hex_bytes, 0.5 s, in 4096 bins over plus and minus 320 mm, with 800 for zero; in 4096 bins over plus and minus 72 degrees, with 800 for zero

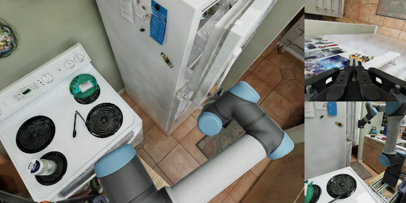R 298 708 330, 42 65 64, -35 76 -54, 1. Camera 1099, 0 92 40, 100 0 0

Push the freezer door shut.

75C7FE806800800800FFE
